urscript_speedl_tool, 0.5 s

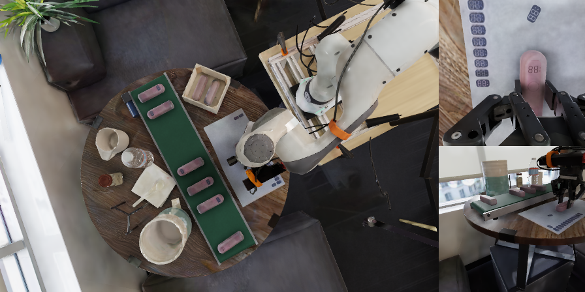R 88 941 43, 0 100 0, -88 0 -47, 30. Camera 963, 0 100 8, 100 0 0

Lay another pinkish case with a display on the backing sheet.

speedl(in_tool([-0.001, 0.000, 0.000, 0.00, 0.00, -0.02]), a=5)
rq_move(122)
